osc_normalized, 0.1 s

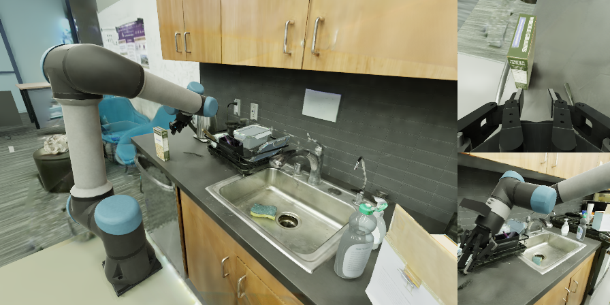R 443 413 315, -5 61 -79, 99 15 4, 32. Camera -130 -598 695, 62 67 -41, 73 -68 0

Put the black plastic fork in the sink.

[0.111, 0.043, -0.138, -0.162, -0.017, 0.043, 0.24]
